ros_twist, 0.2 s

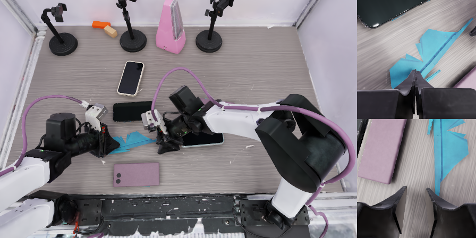R 198 41 29, -32 77 -55, 95 26 -19, 31. L 210 187 21, 47 -58 -67, -42 -81 40, 0. Camera 15 -13 709, 38 -1 -92, 0 -100 1

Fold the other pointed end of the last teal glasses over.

right_twist: {linear: {x: 0.006, y: 0.003, z: 0.006}, angular: {x: 0.04, y: -0.05, z: 0.01}}
right_gripper: {position: 0.032}
left_twist: {linear: {x: 0.000, y: 0.000, z: 0.000}, angular: {x: 0.00, y: 0.00, z: 0.00}}
left_gripper: {position: 0.000}
